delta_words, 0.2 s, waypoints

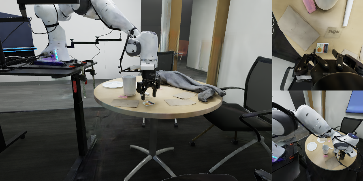R 69 296 826, 1 100 3, 82 -2 57, 75. Camera 332, 0 29 96, 100 0 0

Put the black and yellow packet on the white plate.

R right 2 down 4 near 9 tipnear 1 cw 1 tipleft 1 open 5
